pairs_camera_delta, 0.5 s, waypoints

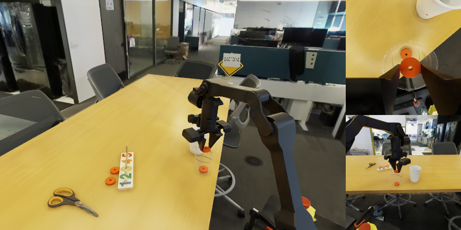R 126 124 793, -3 90 43, 88 -18 43, 33. Camera 559, 3 -91 -42

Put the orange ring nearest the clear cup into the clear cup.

position x=+0 y=+8 z=+4 rotation rx=-0.3 ry=+0.1 rz=-0.3 grip=-6
